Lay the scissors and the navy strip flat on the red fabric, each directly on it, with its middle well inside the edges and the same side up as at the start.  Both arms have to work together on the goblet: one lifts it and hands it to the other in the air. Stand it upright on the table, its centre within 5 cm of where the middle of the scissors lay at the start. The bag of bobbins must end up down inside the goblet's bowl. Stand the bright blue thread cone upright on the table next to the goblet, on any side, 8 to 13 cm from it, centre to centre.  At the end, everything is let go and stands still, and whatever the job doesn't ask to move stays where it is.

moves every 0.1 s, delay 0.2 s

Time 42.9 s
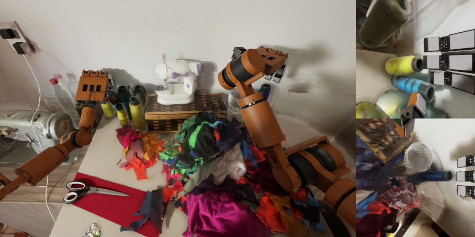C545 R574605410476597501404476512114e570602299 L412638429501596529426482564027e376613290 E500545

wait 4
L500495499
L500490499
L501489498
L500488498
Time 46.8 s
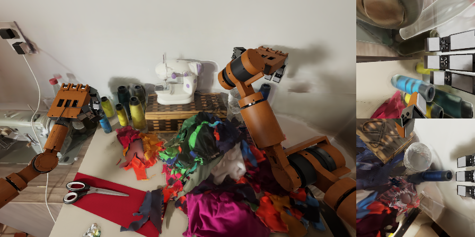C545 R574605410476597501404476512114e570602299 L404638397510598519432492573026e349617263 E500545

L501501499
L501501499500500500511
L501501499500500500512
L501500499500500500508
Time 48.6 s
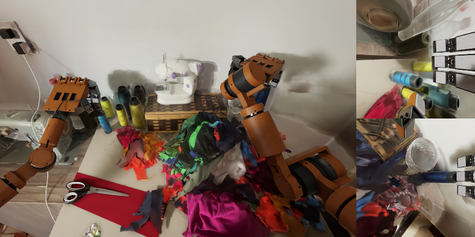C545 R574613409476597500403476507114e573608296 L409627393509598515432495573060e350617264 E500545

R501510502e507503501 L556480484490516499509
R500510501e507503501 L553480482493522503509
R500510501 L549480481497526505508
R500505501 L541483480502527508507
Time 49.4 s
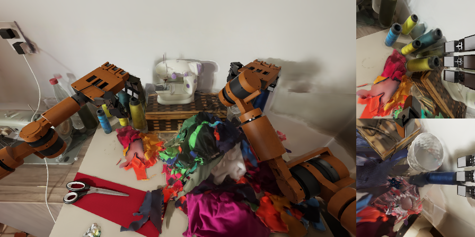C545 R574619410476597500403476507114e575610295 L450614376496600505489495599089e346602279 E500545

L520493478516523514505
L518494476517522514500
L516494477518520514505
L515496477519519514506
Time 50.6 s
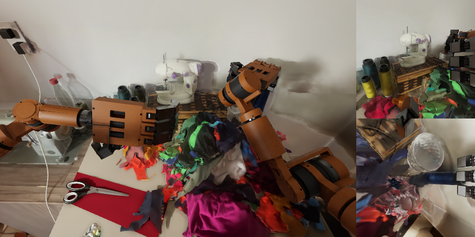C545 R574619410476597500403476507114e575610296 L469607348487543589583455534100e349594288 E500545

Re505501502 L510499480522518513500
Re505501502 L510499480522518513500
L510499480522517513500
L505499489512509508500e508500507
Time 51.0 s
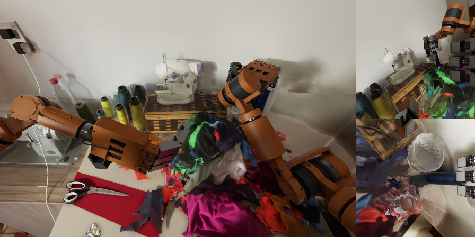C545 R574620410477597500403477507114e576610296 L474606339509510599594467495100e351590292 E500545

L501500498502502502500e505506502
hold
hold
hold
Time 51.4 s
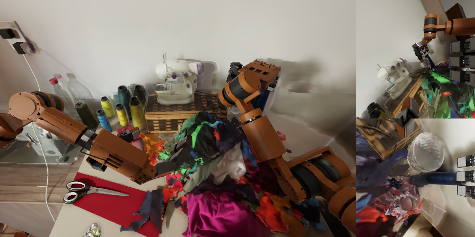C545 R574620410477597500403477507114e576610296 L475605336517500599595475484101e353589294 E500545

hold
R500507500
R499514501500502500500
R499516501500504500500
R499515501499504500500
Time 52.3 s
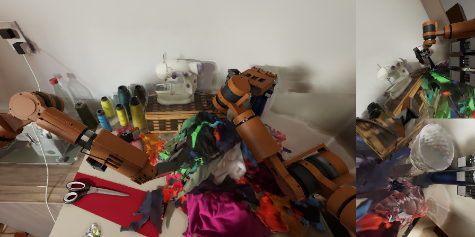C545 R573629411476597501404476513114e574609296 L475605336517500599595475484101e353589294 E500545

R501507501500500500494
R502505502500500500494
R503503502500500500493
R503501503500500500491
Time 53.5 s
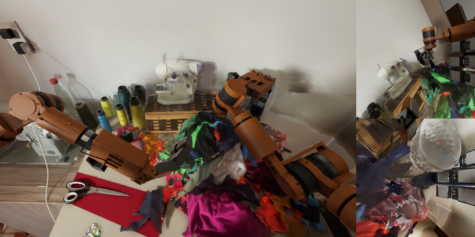C545 R575633413476597501404476513070e575608297 L475605336517500599595475484101e353589294 E500545

hold
hold
hold
hold
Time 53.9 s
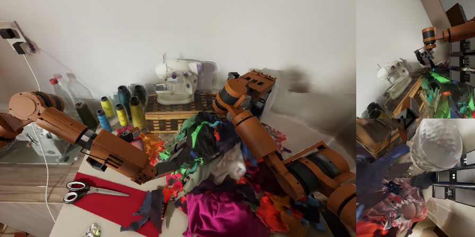C545 R576633414476597501404476513063e575608297 L475605336517500599595475484101e353589294 E500545

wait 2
R500499504
R500497508
R500496509
R500495510
R499491509
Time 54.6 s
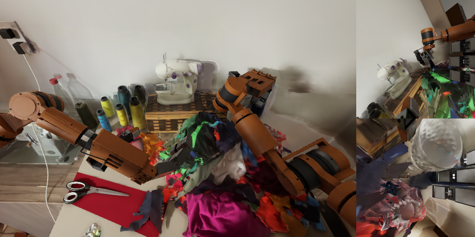C545 R577633416477597500404477514063e574605299 L475605336517500599595475484101e353589294 E500545

R499488507
R499485503
R500482499
R500479495
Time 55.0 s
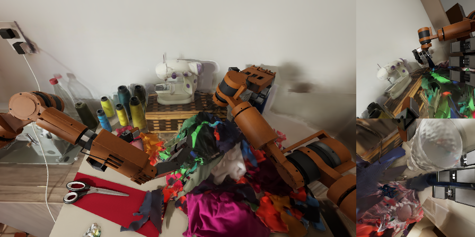C545 R576628419477597500404477514063e574602301 L475605336517500599595475484101e353589294 E500545

R501477492
R501476489
R501475487
R500486493
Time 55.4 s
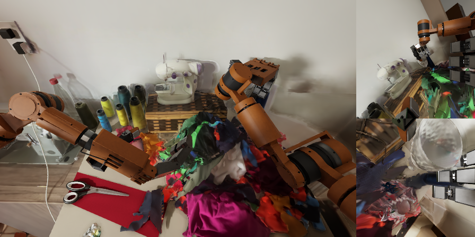C545 R576618415477597500404477513063e574602301 L475605336517500599595475484101e353589294 E500545

R500497499
hold
hold
hold
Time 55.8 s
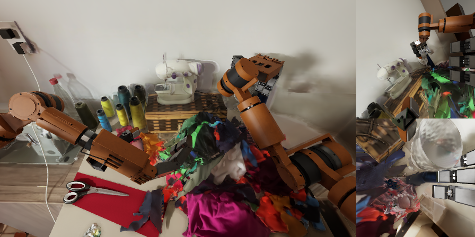C545 R576615413476597500404477513063e575603300 L475605336517500599595475484101e353589294 E500545

hold
R500485490
R500470479
R496467477501496500500
R494470478502493500500
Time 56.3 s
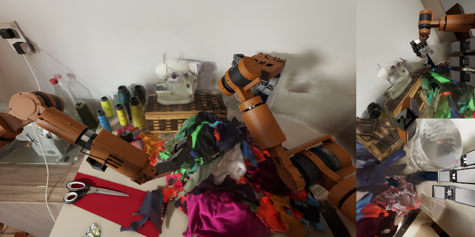C545 R576608409477597500404477513063e575605299 L475605336517500599595475484101e353589294 E500545

R489475478503487501500
R483479478503481501500
R477481477503478501500
R473482477502478501500
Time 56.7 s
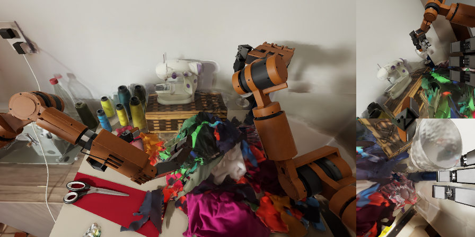C545 R572596399478597499403478494062e577611295 L475605336517500599595475484101e353589294 E500545

R468485476501478502500
R465486475501477502500
R462488475500477501500
R459490474500478501500
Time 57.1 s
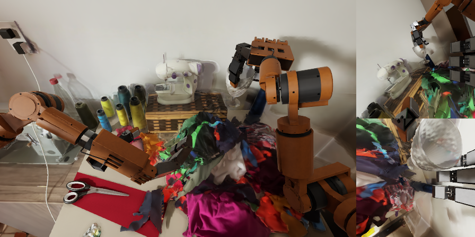C545 R559589389478597493411477461062e581617291 L475605336517500599595475484101e353589294 E500545

R457492474499480501500
R457494474499480500500e505497505
R457496475499481500500e504497505
R456496476499483500500
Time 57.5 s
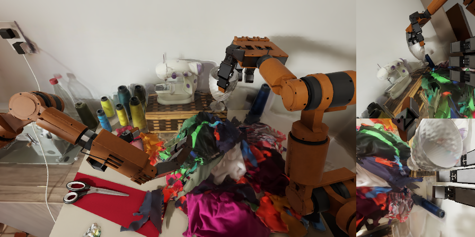C545 R541586378481597485427475436062e582617291 L475605336517500599595475484101e353589294 E500545

R456499477498485500500
R455499477499485500500
R455501477499486500500
R456503477498487499500e493495503
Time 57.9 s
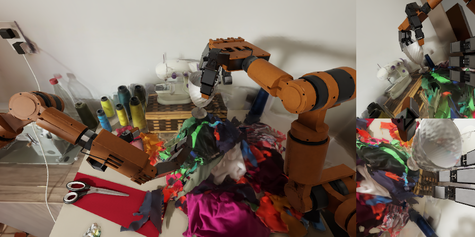C545 R522586368486597479444474421062e580616292 L475605336517500599595475484101e353589294 E500545

R456506477498489499500e493495503
R457510478498490499500
R457513477497491498500
R457515477497492498500
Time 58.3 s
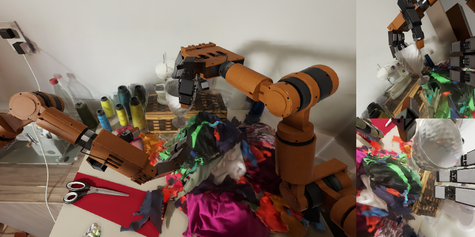C545 R503588358491596474458473414062e576615292 L475605336517500599595475484101e353589294 E500545

R475508487499495499500e495497501
R494501497e503497504
R501500502
hold
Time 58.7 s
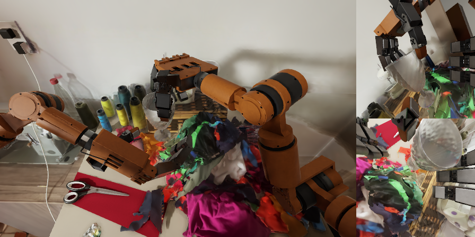C545 R492592352495596471465471411062e572614291 L475605336517500599595475484101e353589294 E500545

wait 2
L501501514
L503502527501500499500
L504503527
L503502524e515512505
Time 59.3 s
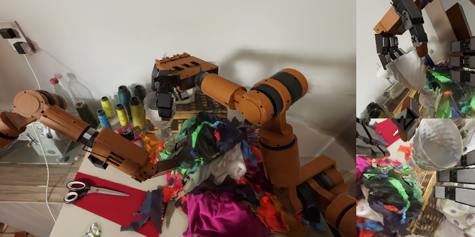C545 R492593352495596471465471411062e573614291 L476607342517499599595475483101e355590295 E500545

L503500521e516512505
L504500519
L504500517
L503500515
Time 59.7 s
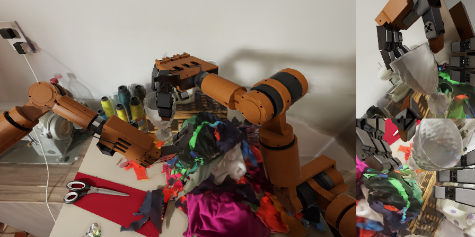C545 R492593352495596471465471411062e573614291 L477607351517500599595474484101e361592298 E500545

L502500510500500499495
L503500506500500499495e508507501
L503500503500500500489e508508501
L503500500500500500488
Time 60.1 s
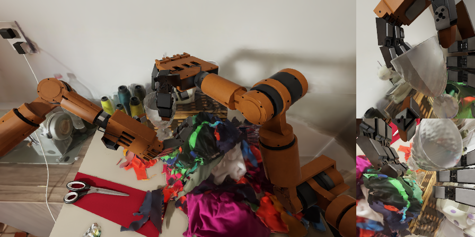C545 R492593352495596471465471411062e573614291 L478606357517499599595473484096e364593299 E500545

L503501500500500500490
L504500499500500500488
L504500499500500500492
L504500499500500500490
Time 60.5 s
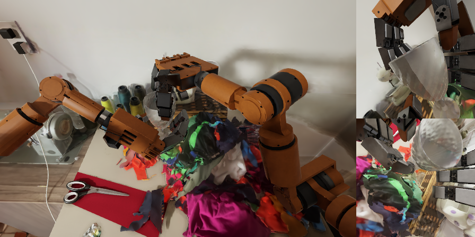C545 R492593352495596471465471411062e573614291 L480607356517499599595473483073e366595300 E500545

L504500500500500500491e507506500
L504500500500500500491e507507500
L504500499501500500491
L504499499501501500495
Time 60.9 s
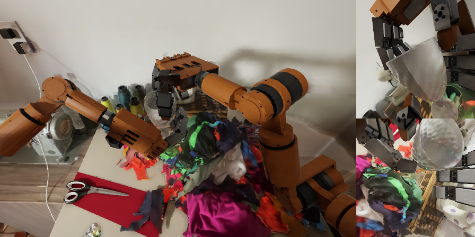C545 R492593353495596471464471411062e573614291 L481607357516500599595474485052e368596300 E500545

L503499499
L502499499
hold
hold
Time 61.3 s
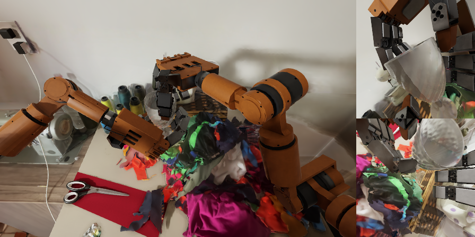C545 R492593353496596471464472411062e573614291 L482607357516500599595474485048e369596300 E500545

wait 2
R501500499499500500511
R501500498500500500511
R500500499500500500510
R501499499500500500512
R501500499500500500512
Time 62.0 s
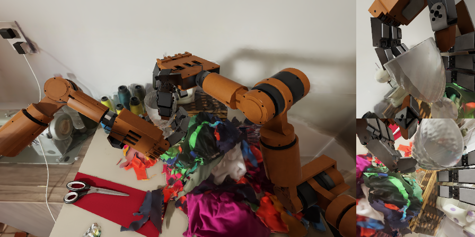C545 R493592353495596471464471411081e573614291 L482607356517499599595474484047e369596300 E500545

R501501499500500500511e505497505
R502500498500500499511e506497506
R503500499500500499510
R502500499500500499511
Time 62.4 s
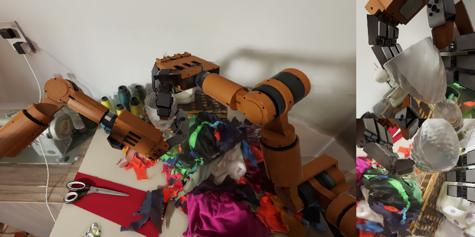C545 R492592352494595471464471411100e574614292 L482608356517500598595474483046e369596300 E500545

R502499498500500499509
R502492499500501500505
R502485500
R501478500
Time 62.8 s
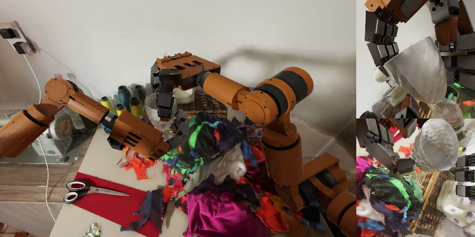C545 R493591351495595470464471411114e574612293 L482608355517500599595474483046e369597300 E500545

R500473500
R500472500
R500472500
R500484500
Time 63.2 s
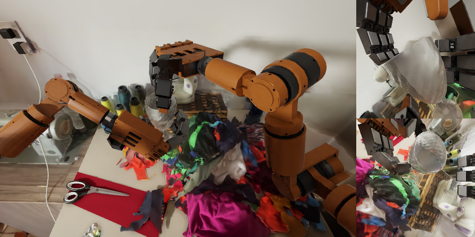C545 R492579351494596471464471411114e571606297 L482608355517500599595474483046e369597300 E500545

R501496500
hold
hold
hold
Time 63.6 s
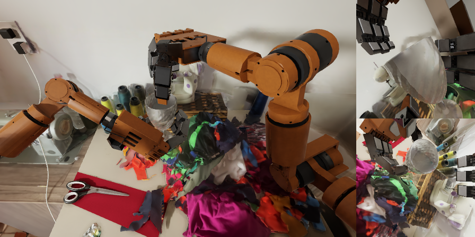C545 R492575351493596471464471411114e572605297 L482608355517500599595474483046e368597299 E500545

R505505481512493501486 L493502504505500500500
R508509462524486504486 L486505508510500500500
R509513456526484505487 L483508509512499500500
R511513457527485505485 L483508509512499500500
R506518457523483506493 L483507509511499500500
R500522457519481507490 L482507508511499501500
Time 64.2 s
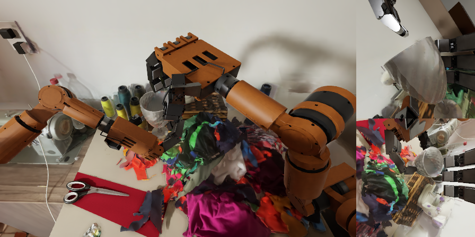C545 R496578334489599508486507401087e591621287 L476610359517482597595477479046e363599295 E500545

R490531458513477509500 L482507507512499501500
R482536459508474511500 L483508507512499501500
R480539461505473511500 L483507508511499501500
R478539461505472511500 L483507508511499501500
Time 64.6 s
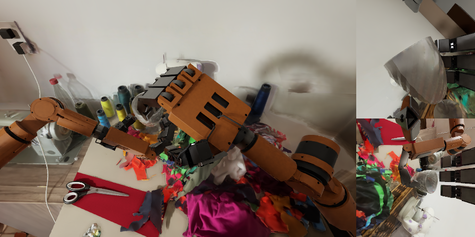C545 R491590314470593522518529406077e620628278 L469612363517465592595482476046e356601289 E500545

R474540466505478506500 L482507507511498501500
R470541471505483502500 L482507506511498502500
R464542475504489498500 L483507507512498502500e491509483
R461543480504494494500e463516496 L483507507512498502500e492509483
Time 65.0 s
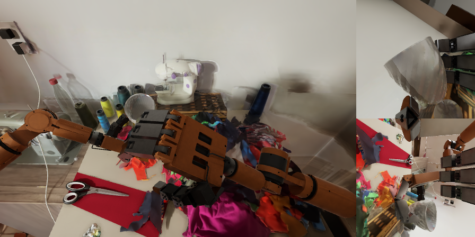C545 R479608299454588514545536419077e626623283 L462614366516449585596488475046e350604282 E500545

R460543481503495493500e460518491 L482507506511498502500
R459544484504497493500 L482506506511498503500
R459540484503497492500 L483506506511498503500
R460538486503498492500 L482507506511498503500
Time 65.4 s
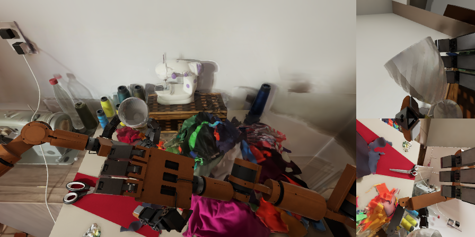C545 R460629290463592514556535425077e609627283 L454618369516434574597497476046e346606274 E500545

R460535492502501491500 L490504503506499501500
R460532494501502491500 L497502501
R463529497501503491500
R465528497501503490500
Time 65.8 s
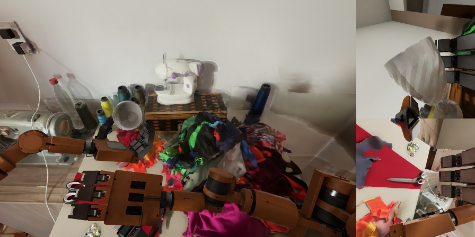C545 R446642286474595516560529425077e594629280 L450620370516429569597500477046e344607271 E500545

R471522496501502491500
R478518497501502491500
R482517498501503490500
R484516500503503490500
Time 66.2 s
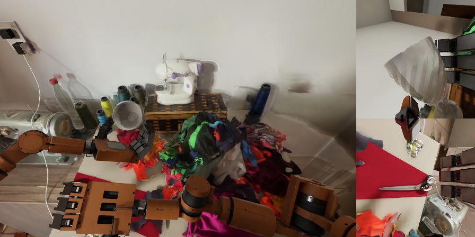C545 R433653284489598515561519423077e580630276 L450620370516429569597500477046e344607271 E500545

R491507502503502495500
R497501504504501499500
hold
hold
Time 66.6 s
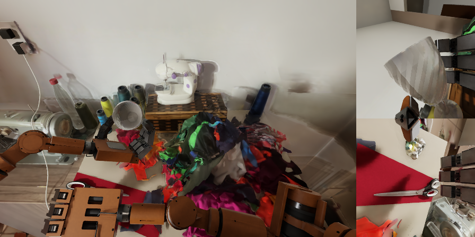C545 R429657284498598518561515422077e573630272 L450620370516429569597500477046e344607271 E500545

hold
hold
R500509500
R500518500
R500520496498500500495
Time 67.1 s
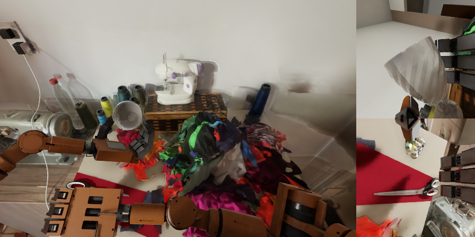C545 R429658285498598520560517422077e572631269 L450620370516429569597500477046e344607271 E500545

R500518496498500500495e490508468
R500512498e490506472
R500508499
R499504500501500500485
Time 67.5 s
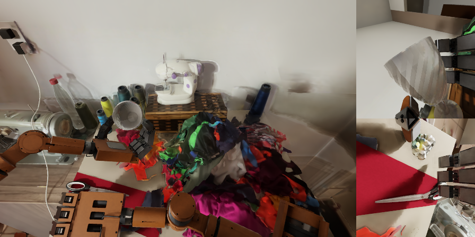C545 R429666284498599517561515422071e569634259 L450620370516429569597500477046e344607271 E500545

R498502501501500500484
R498502501500500500489
R499501502500500500487e493499491
R499501502500500500488e493499490
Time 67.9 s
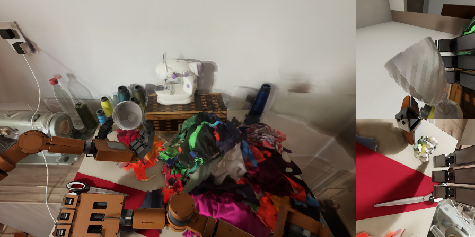C545 R429667284498598518561516422043e567634256 L450620370516429569597500477046e344607271 E500545

R498502501500500500487
R498501501500500500490
R498500501500500500488
hold
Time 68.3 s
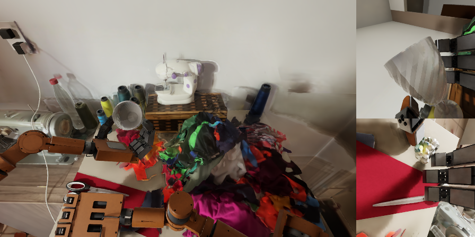C545 R428668285498598518561515422018e565634254 L450620370516429569597500477046e344607271 E500545

R500500501
R500501501
hold
hold
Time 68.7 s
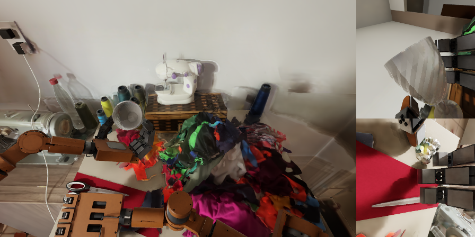C545 R428668285498598518561515422018e565634254 L450620370516429569597500477046e344607271 E500545

hold
R500491500
R500483500
R500478501
R500475501
